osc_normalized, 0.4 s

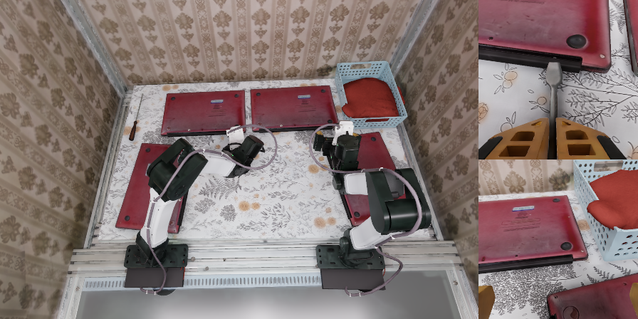R 393 -294 110, 93 -8 -36, -8 -100 1, 93. L 412 58 23, 80 16 -58, 20 -98 0, 5. Camera -181 -14 976, 49 5 -87, 1 -100 -5

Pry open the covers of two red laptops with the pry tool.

[0.000, 0.000, 0.000, 0.000, 0.000, 0.000, -1.00, -0.001, 0.000, -0.005, 0.001, -0.002, 0.000, 0.45]
